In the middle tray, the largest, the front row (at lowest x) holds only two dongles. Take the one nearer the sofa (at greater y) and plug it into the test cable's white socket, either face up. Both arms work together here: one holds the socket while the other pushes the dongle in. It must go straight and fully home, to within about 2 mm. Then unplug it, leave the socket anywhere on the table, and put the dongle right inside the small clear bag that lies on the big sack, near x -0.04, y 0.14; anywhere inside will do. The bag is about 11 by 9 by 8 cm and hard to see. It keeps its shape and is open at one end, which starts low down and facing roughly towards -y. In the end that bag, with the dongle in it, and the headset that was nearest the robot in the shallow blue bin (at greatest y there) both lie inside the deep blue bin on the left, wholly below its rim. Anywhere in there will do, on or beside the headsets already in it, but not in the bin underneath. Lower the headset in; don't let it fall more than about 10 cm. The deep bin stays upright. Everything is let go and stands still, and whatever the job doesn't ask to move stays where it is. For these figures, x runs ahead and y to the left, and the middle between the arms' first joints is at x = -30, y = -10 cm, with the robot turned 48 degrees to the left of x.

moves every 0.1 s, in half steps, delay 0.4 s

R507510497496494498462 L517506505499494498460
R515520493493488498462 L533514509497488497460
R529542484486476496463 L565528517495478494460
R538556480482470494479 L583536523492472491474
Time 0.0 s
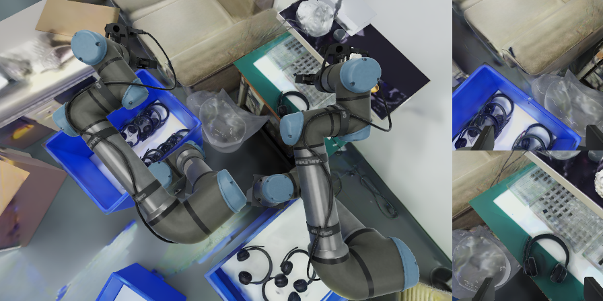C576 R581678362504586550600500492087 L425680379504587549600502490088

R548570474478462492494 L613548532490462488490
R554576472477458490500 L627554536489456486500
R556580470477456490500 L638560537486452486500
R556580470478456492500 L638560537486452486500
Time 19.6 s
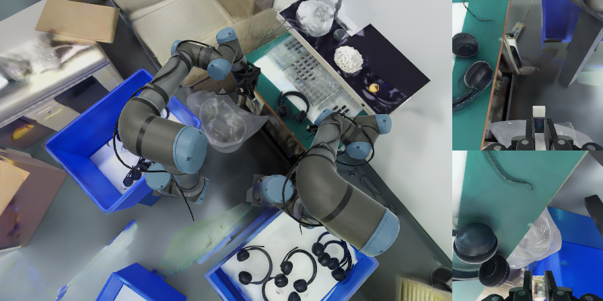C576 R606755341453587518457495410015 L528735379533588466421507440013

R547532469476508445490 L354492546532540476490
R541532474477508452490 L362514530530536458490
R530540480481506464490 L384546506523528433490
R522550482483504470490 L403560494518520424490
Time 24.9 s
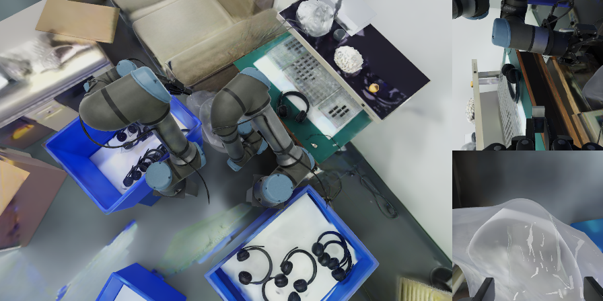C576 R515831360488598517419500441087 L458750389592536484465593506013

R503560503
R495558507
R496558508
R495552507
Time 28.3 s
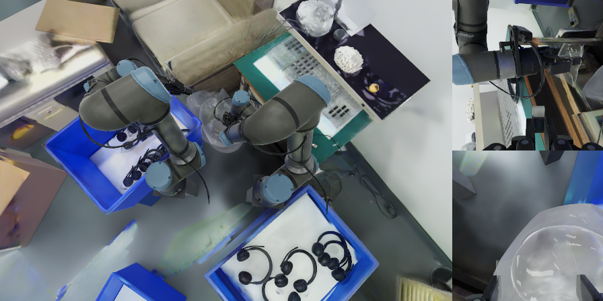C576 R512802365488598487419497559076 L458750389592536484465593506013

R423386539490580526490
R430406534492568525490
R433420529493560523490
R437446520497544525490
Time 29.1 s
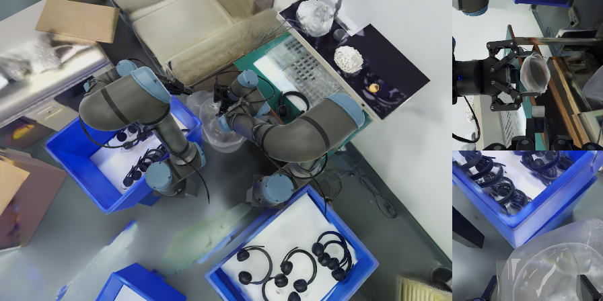C576 R487766377450587503505500600076 L458750389592536484465593506013

R493498501
hold
hold
hold
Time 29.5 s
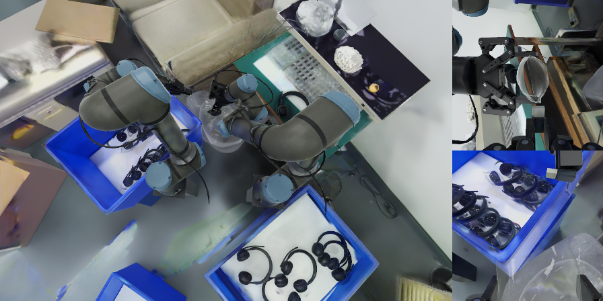C576 R480762378442581510517500599076 L458750389592536484465593506013

L513504487
L525508474
L542512456
L549514450
L550514457
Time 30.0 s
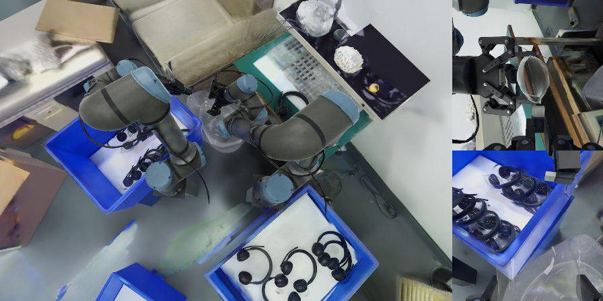C576 R480763378442581510517500599076 L459750389592536484465593506013

L544514472
L538512487
L538512490
L525508495
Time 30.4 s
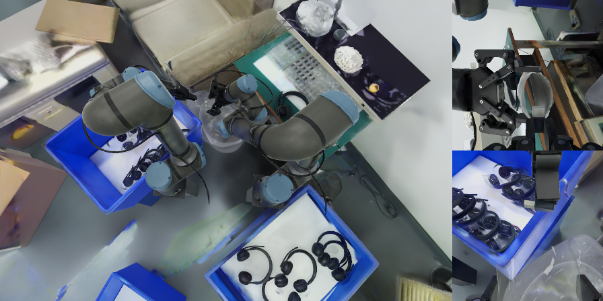C576 R480763378442581510517500599076 L467753380592536484465593506013

L512502498
hold
hold
L503500500
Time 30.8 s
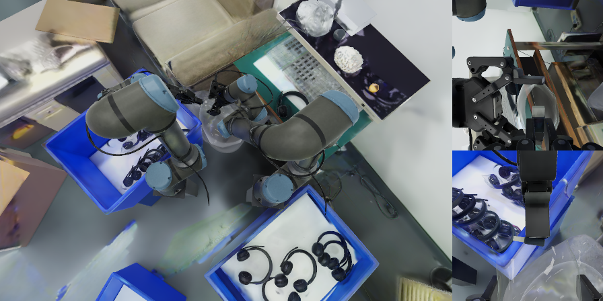C576 R480763378442581510517500599076 L473755378592536484465593506013

L506502501
L506502501
L504502499
L502500499500500500514
L502500499500500500508
L500498500500500500508
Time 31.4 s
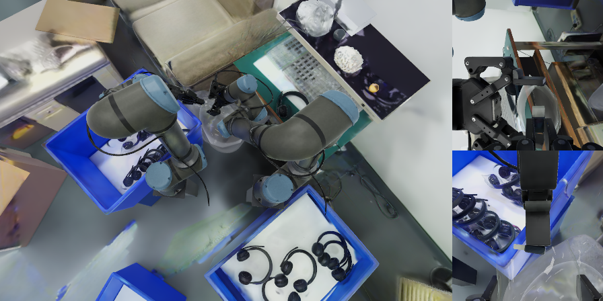C576 R480763378442581510517500599076 L474755379592536484465593506013

hold
hold
hold
hold
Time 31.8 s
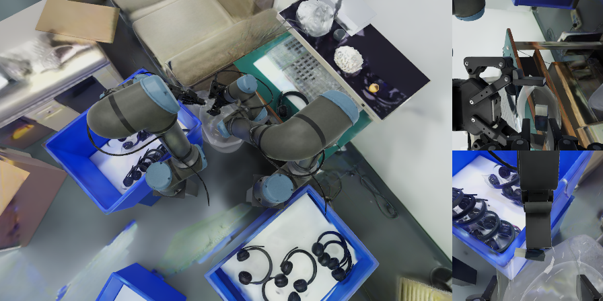C576 R480763378442581510517500599076 L474755378592536484465593506023

hold
hold
hold
hold
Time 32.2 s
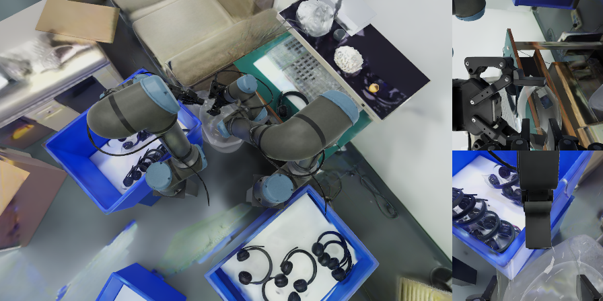C576 R480763378442581510517500599076 L474755378592536484465593506021

L483494501500500500524
L465486505500500500524
L428474510503500503523
L407466509502500506510
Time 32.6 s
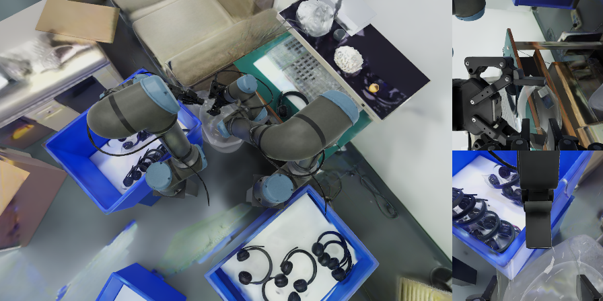C576 R480763378442581510517500599076 L474755378592536484465593506021

L377462497505500522500
L364462484505500535500
L347464470507498553500
L343464462509498559500
